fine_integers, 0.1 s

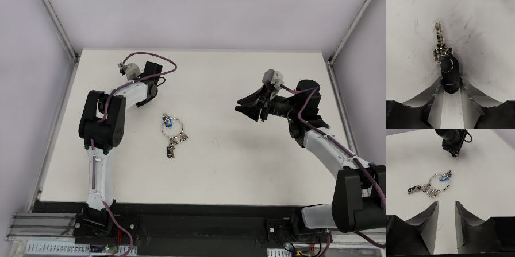R 332 -110 235, 33 94 -10, 94 -33 -1, 18. L 497 261 19, 49 48 -73, 68 -74 -3, 21. Camera -171 21 956, 50 1 -87, 2 -100 0
33188,-11004,23490,-15387,-10802,-13841,1800,49681,26116,1889,-24945,-9526,-9756,2104

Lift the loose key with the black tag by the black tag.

33187,-11003,23486,-15387,-10797,-13835,1874,49866,26038,5032,-24966,-9514,-9874,1632
